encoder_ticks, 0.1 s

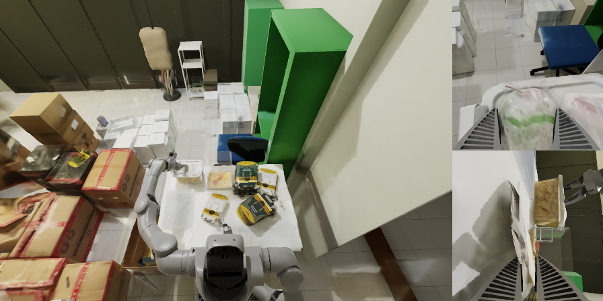R joints -83 -13 -42 -96 -90 -27 -19, 365 47 43, 93 32 -19, 19 6 98, 20. L joints -10 45 52 -56 -59 57 -10, 745 358 141, 54 -15 -83, -17 -98 6, 84. Camera -113 -15 1388, 63 0 -78, -2 -100 -2
1102,1898,1568,958,1024,1745,1829,20,1936,2554,2638,1412,1377,2692,1935,84

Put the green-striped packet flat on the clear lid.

1096,1889,1565,912,1004,1740,1912,22,1936,2554,2638,1411,1377,2692,1936,76
